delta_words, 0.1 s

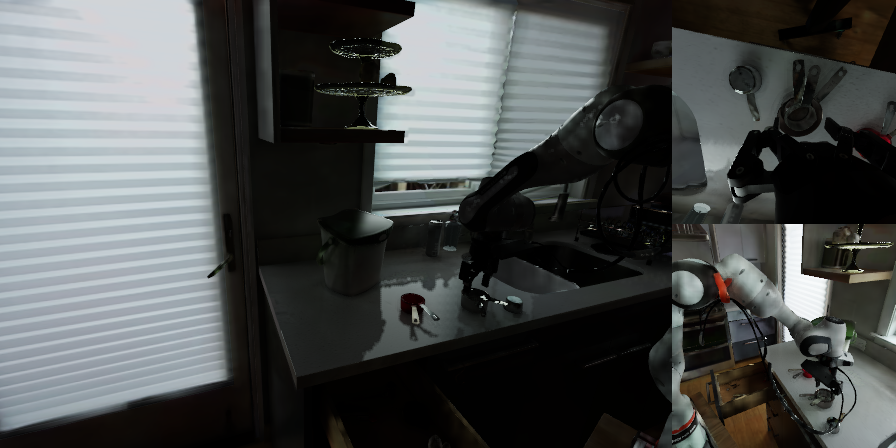R 443 471 907, 0 100 1, -87 0 -50, 81. Camera 537, 1 29 96, 100 -2 0

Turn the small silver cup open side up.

R right 33 up 25 near 5 tipaway 7 ccw 4 tipleft 5 open 1
